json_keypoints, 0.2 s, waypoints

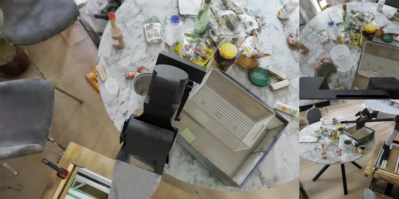R 340 19 248, 76 -1 -65, -3 -100 -3, 24. Camera 143 -5 749, 32 14 -94, 39 -92 0
{"arm": {"points": [248.8, 19.9, 326.2, 340.5, 40.7, 248.5, 339.0, -2.7, 247.2]}}

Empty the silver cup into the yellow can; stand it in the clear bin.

{"arm": {"points": [251.6, 57.0, 294.3, 343.3, 73.1, 213.9, 333.4, 20.6, 209.9]}}
